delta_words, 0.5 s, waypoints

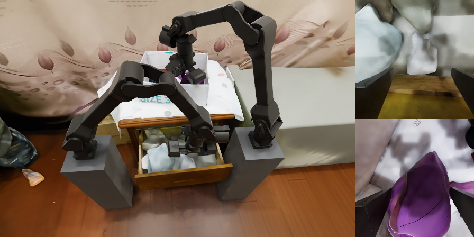R 49 492 626, 13 99 5, -51 2 86, 81. L 50 671 366, -11 99 10, 99 10 12, 80. Camera 810, 0 77 64, 100 -1 0

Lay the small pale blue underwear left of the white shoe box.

R left 2 up 18 tipaway 0 close 1 L left 2 down 73 away 6 tipaway 0 close 1
